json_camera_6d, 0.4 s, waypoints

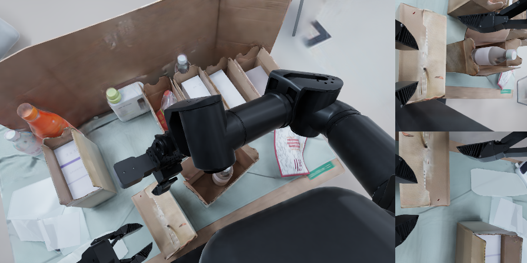R -125 139 670, -36 54 76, -55 -78 29, 44. L -142 276 634, 59 -13 80, 56 77 -29, 44. Camera 921, 0 -35 -94
{"right": {"position": [-0.125, 0.139, 0.670], "rotation": [-0.750, 0.314, -0.583, -0.553, -0.780, 0.291], "gripper": 0.044}, "left": {"position": [-0.142, 0.276, 0.634], "rotation": [0.582, -0.622, -0.523, 0.564, 0.772, -0.291], "gripper": 0.044}}

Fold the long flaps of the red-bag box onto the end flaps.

{"done": true}
